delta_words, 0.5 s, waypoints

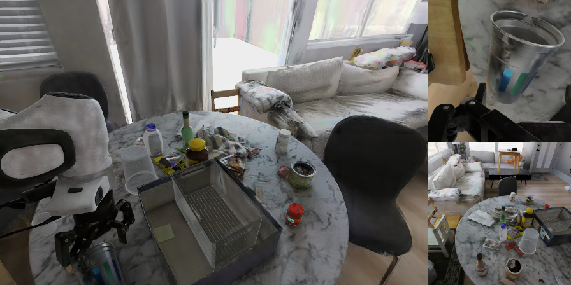R -231 478 249, -1 97 -26, 57 22 79, 88. Camera 583, 1 57 82, 100 -1 0

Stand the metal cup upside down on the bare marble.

R right 9 down 28 near 36 tipaway 21 cw 7 tipleft 11
